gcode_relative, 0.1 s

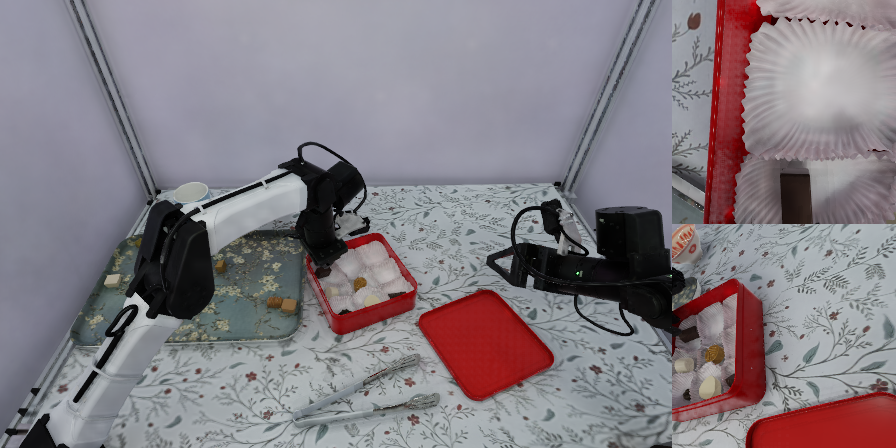R 315 -259 160, 67 53 -52, 29 -83 -48, 92. L 423 72 59, 24 -2 -97, -82 -54 -19, 25. Camera -160 14 667, 75 4 -66, 3 -100 -3

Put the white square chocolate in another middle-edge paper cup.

T2 G91 G1 X-0.3 Y12.7 Z6.8 A-0.9 B-0.9 C1.9 S23.9
